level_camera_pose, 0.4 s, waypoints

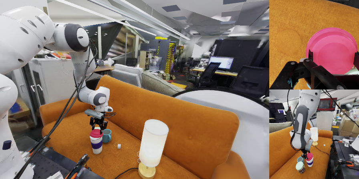R -245 603 674, -13 94 -31, -93 0 38, 70. Camera 799, 2 34 94, 100 -7 0
R439651419487594469407500538070

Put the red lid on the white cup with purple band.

R439651419487594470407500538031
